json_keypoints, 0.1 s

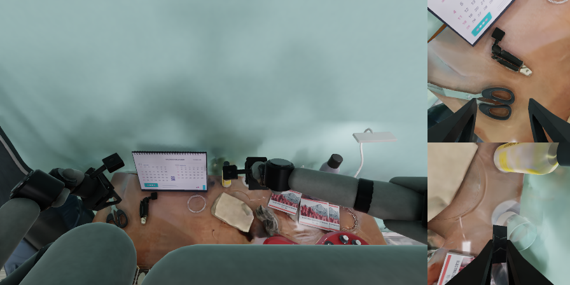R 481 -67 101, 38 8 -92, 92 2 38, 13. L 388 361 152, 28 -32 -91, -74 -67 0, 51. Base. Camera 63 61 714, 69 0 -72, 0 -100 0
{"right": {"points": [435.5, -76.4, 211.8, 465.8, -67.0, 94.9, 496.0, -66.2, 107.4]}, "left": {"points": [354.6, 399.2, 260.5, 361.9, 337.4, 151.9, 414.9, 385.0, 151.7]}, "base": [0.0, 0.0, 0.000]}

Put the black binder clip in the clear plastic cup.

{"right": {"points": [453.0, -80.3, 213.1, 485.1, -76.5, 96.7, 510.6, -72.0, 107.3]}, "left": {"points": [354.6, 399.1, 260.4, 361.7, 337.2, 151.8, 415.1, 385.2, 151.6]}, "base": [-0.2, 0.2, 0.000]}
